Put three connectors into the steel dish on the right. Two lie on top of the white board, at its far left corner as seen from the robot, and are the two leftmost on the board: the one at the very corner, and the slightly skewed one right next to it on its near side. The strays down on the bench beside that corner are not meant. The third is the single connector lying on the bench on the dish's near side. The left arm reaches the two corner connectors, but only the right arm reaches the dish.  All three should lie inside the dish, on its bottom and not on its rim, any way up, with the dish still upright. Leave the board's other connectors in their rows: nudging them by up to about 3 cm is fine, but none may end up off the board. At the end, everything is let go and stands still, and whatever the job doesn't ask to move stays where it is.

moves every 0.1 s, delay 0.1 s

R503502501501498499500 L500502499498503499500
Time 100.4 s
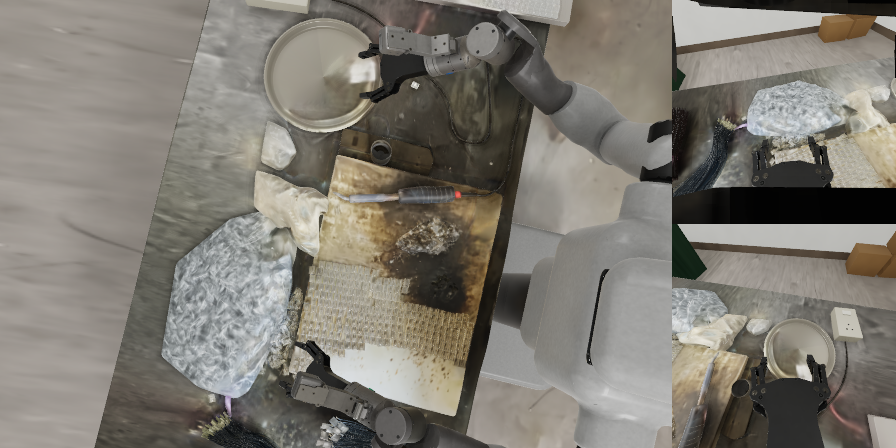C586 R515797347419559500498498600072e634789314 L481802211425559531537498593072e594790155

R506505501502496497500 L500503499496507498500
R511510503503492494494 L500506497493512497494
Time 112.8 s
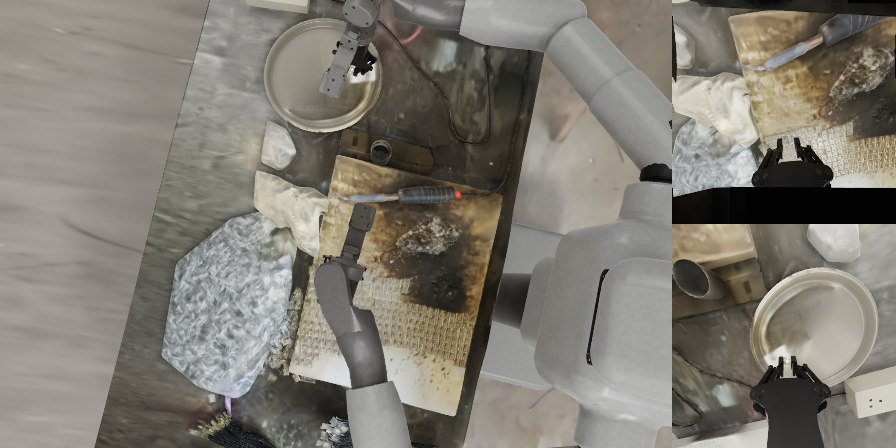C586 R510829360493598484409500541013e590748349 L510822261504599516595501468022e527741177

R491518500e484497490 L513521528
R497515501e491496495 L506521513
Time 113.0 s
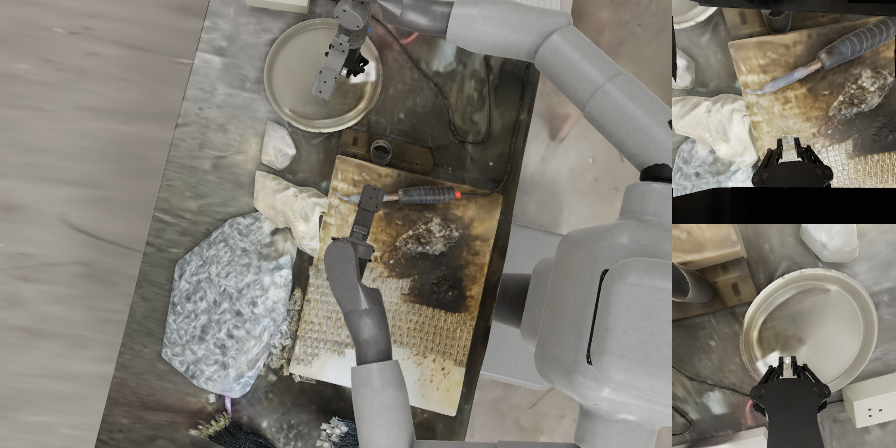C586 R507832359492598483409500541013e585749346 L513825269504599516595501468022e527743183

R500511503 L504517504
R500506500 L500510500
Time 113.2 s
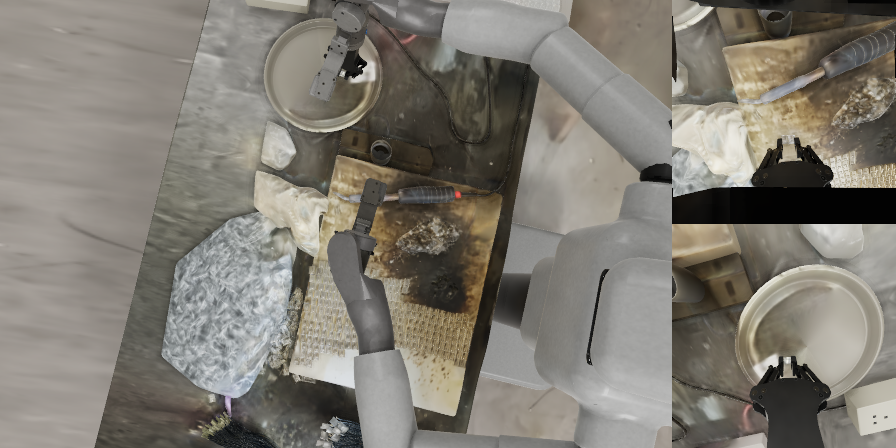C586 R507835360493598483409500541013e583748345 L514829271505599516595501468022e528746186

R500502499 L501504500e499497501
Le499496500
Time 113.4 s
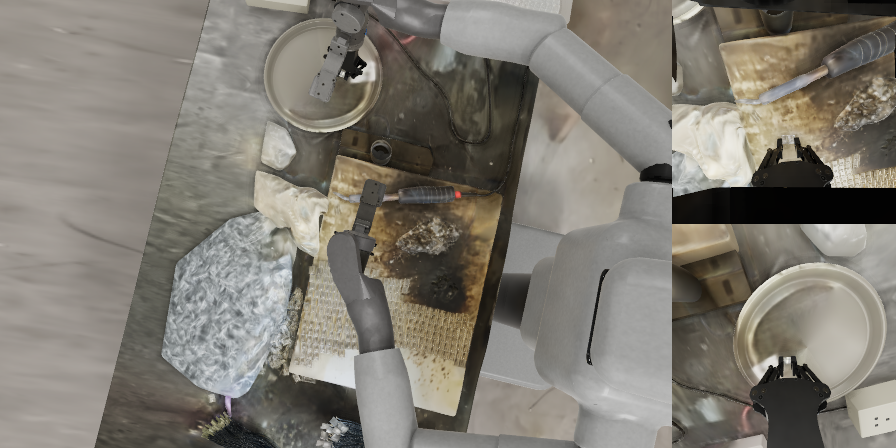C586 R506836360493598484409500541013e583748345 L514831271505599516595500468022e528747186

L498500499
hold
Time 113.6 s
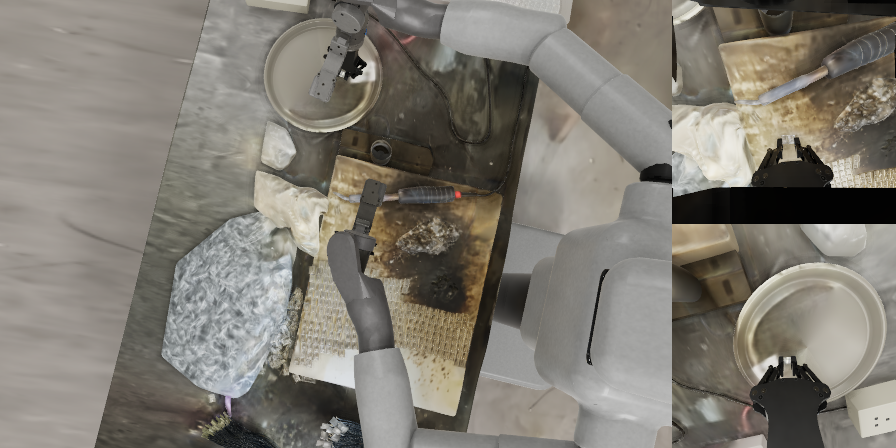C586 R506836360493598484409500541013e583748345 L514831271505599516595501468022e528746187

hold
hold
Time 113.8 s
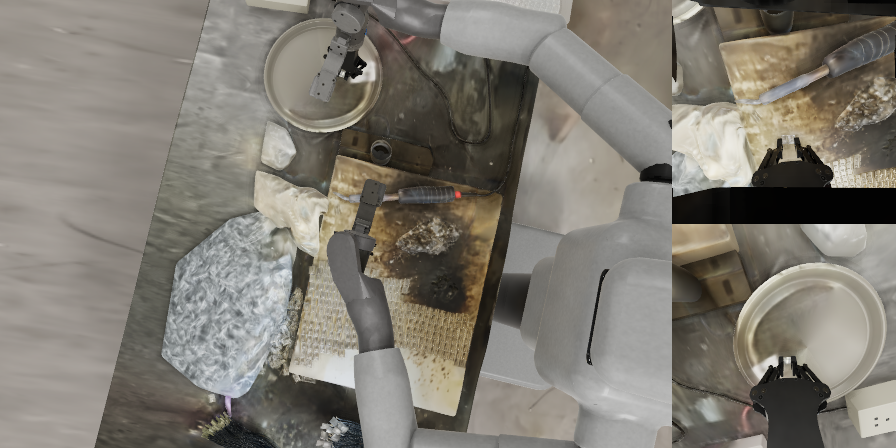C586 R506836360493598484409500541013e583748345 L514831271504599516595501468022e528746187

hold
R500501500500499500514 L501500500500500500514
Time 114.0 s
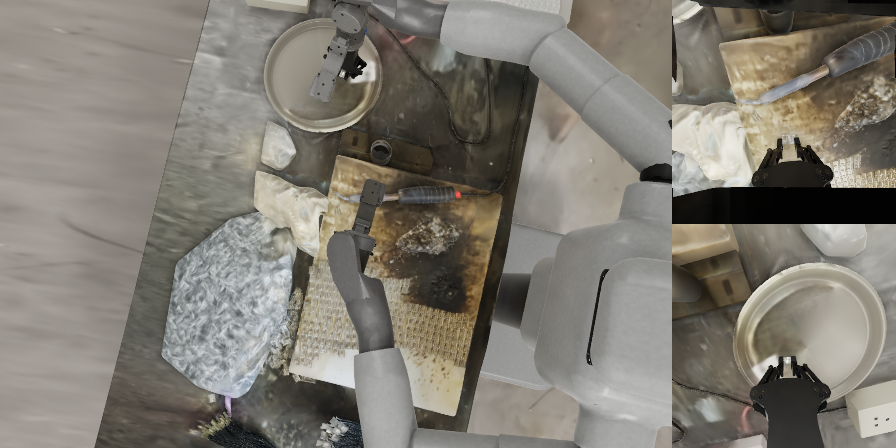C586 R506836360493598484409500541013e583748345 L514831271504599516595501468022e528746187

R500501500500499500511 L501500500500500500511
R500500500500500500507 L500500500500500500507
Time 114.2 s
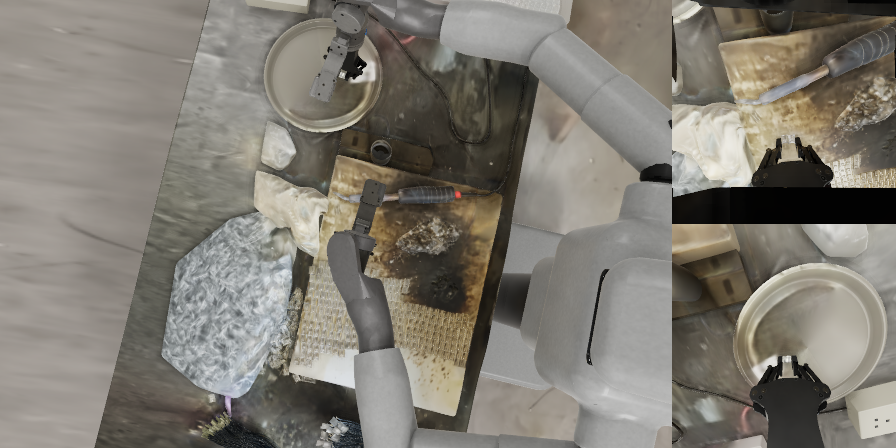C586 R506836360493598483408500540020e583748345 L514831271505599516595501468028e528746187

hold
hold
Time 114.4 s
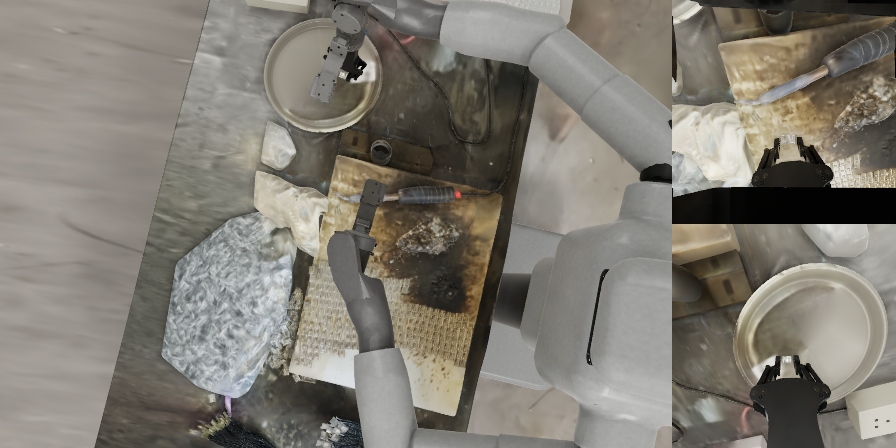C586 R506836360493598483408500540024e583748345 L514831271505599516595501468032e528746186

hold
R500490501 L500491499
R500479500 L500483499
R500461492 L496471487
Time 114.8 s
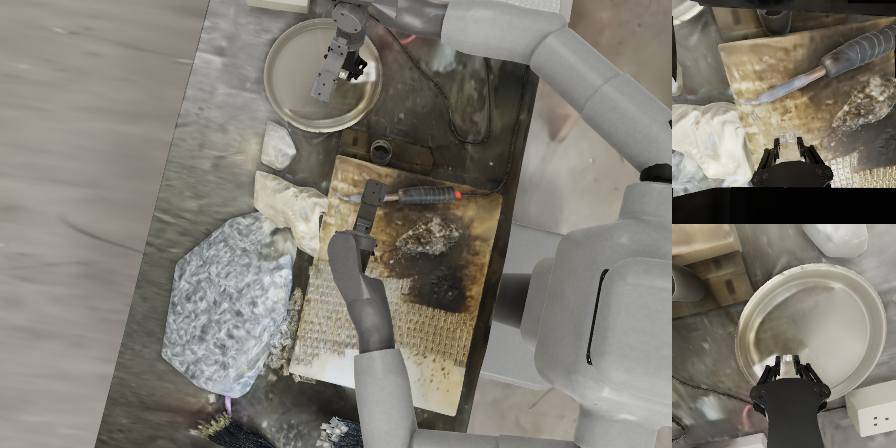C586 R507834360493598484408501540024e584747346 L515829271505599516595500468032e528745186

R500448483500499501500 L493464475
R501456462500497502500 L487470459
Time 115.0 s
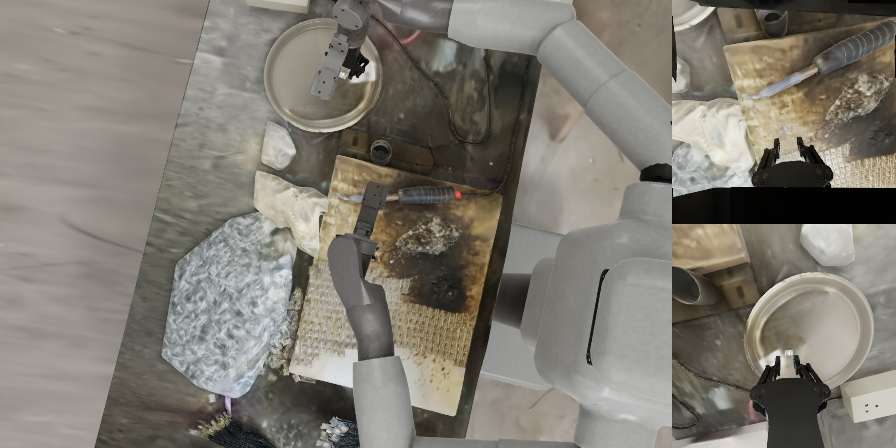C586 R507826358494598483409501541024e587745349 L514823267505599516595500468032e527741182

R505470445501497501500 L486479448
R508487433500496500505 L486487440
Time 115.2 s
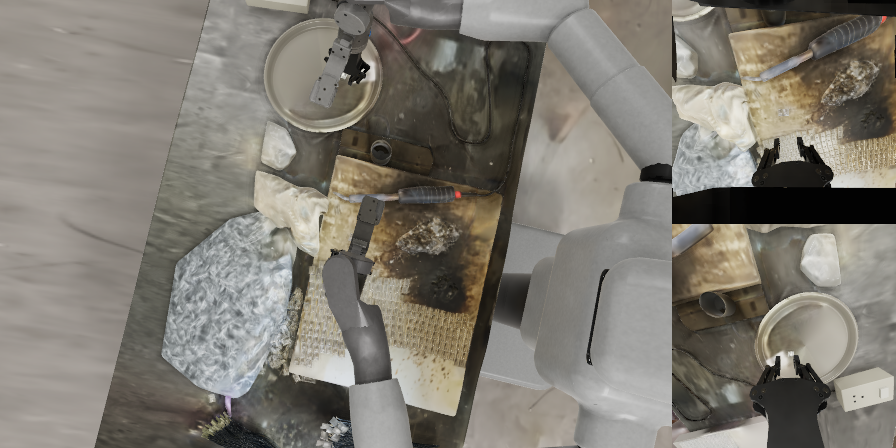C586 R507817349492598484409500540024e591742352 L512817259505599516595500468032e527737173

R508495432500496500505 L486490439
R509500431500497500506e495496498 L487491439
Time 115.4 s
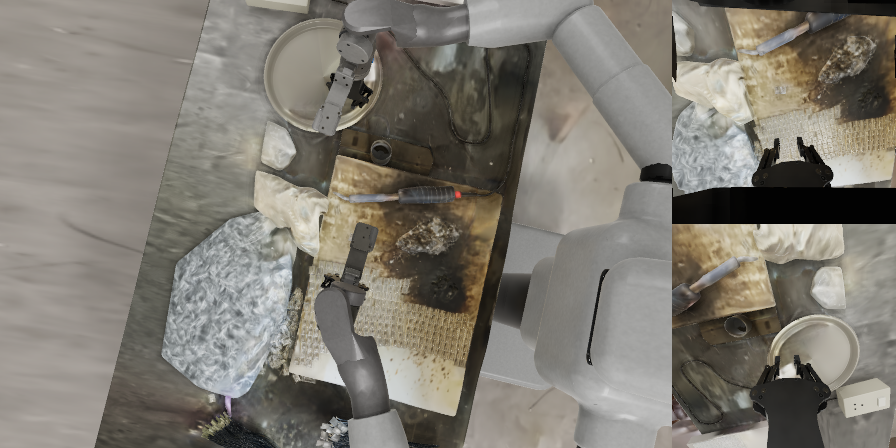C586 R508815336493598484408499539027e592741353 L509815247505599517595501468032e528734162

R509501429499497500500e489495496 L486491439e519478454
R508498432500496500505 L486491439e522478457
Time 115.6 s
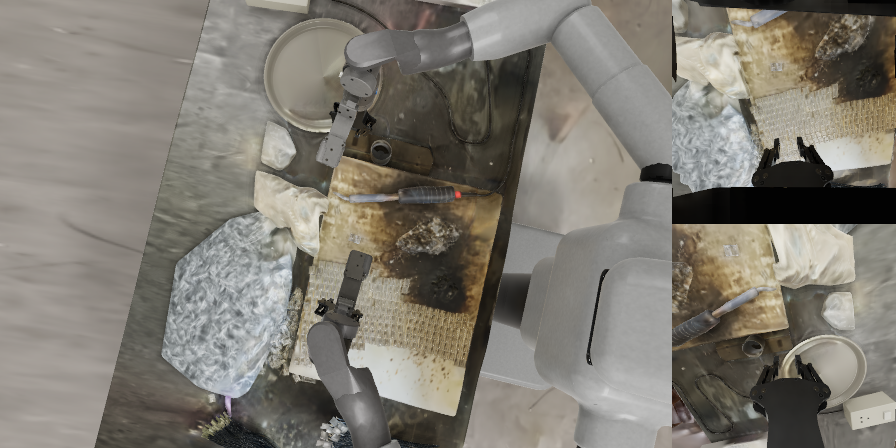C586 R510815321493598483408500538030e591741353 L506813234505598517595500468032e532730152

R508498431500496500500 L485490438
R508499430 L488492445
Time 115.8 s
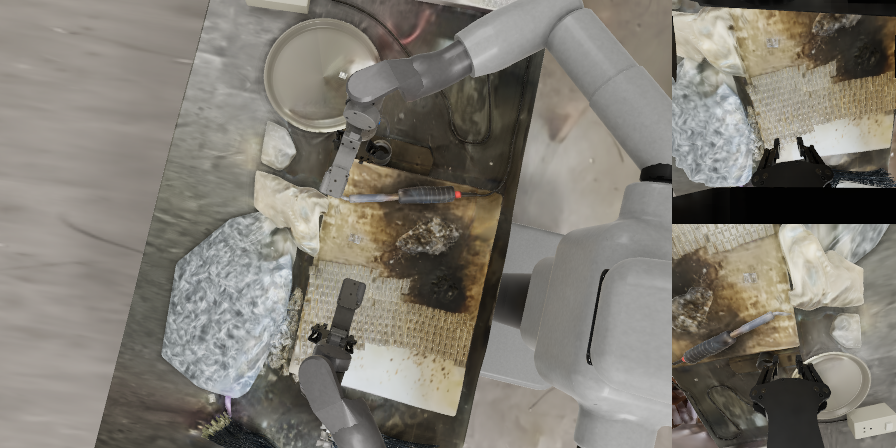C586 R511815307493598483407500537033e588741351 L502811222505599516595501468032e536726144

R509500430 L489493451
R509505436500497500500e475503478 L493495465
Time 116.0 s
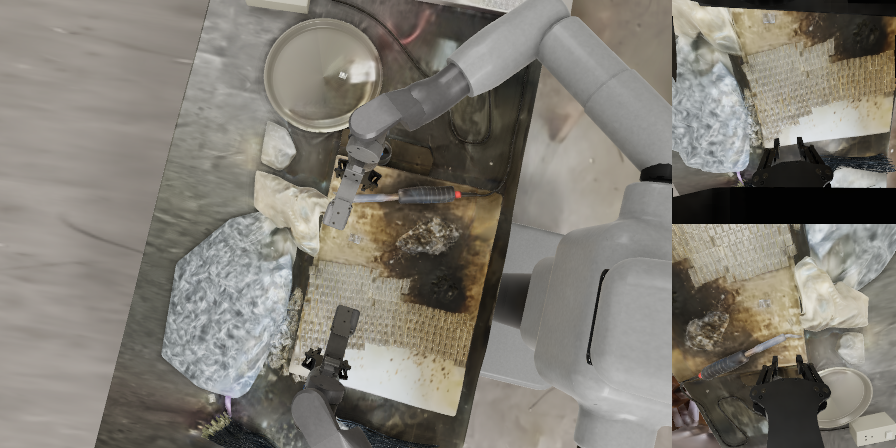C586 R512815293493598484407499536034e583743347 L500809211505599516595501468032e540725137

R507509442500497500500e476503477 L494496475
R504516461501497500505 L497498488
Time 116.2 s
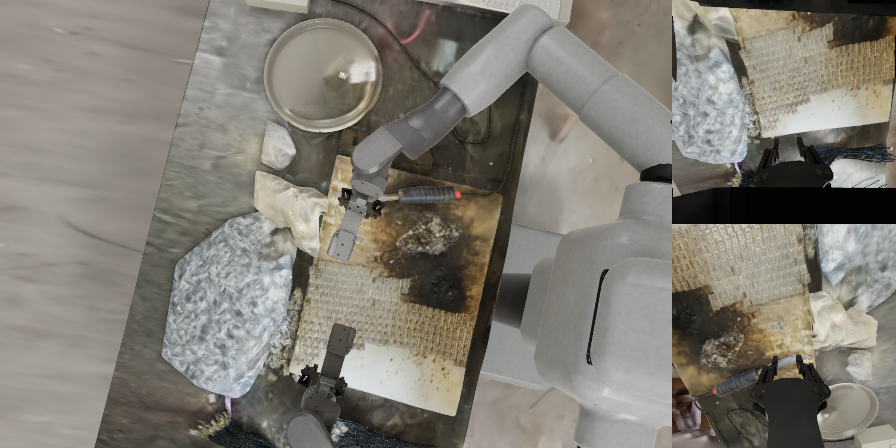C586 R514817280493598483406500535034e578744343 L498808205505599516595501468032e543724134

R504522472500497500505 L498500495e501490500
R504523487 Le499489502
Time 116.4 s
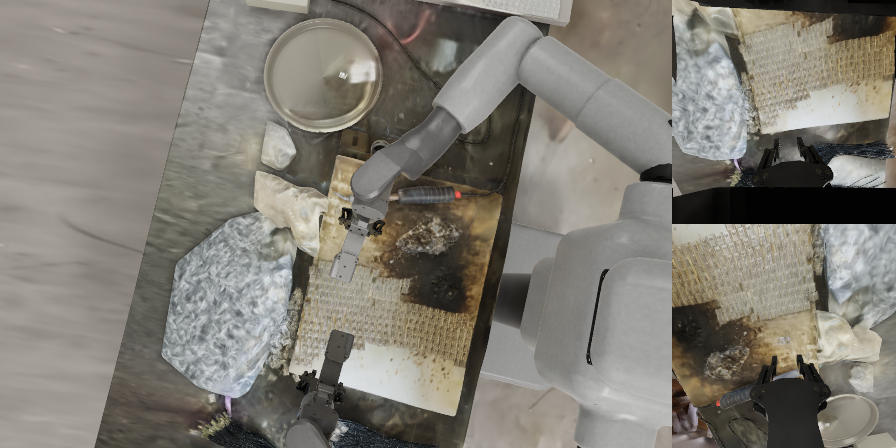C586 R514820273493598483405499533037e575746339 L498808203505598517595501468032e544723133

R503519495 L499499498
R501510500 L499500500
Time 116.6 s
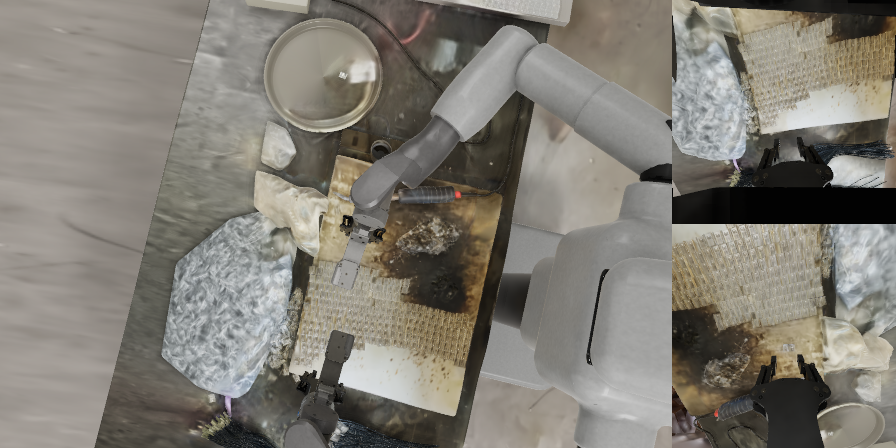C586 R514824271493598484405499532039e575749337 L498808203505599516595501468032e544721133

R501503499
hold
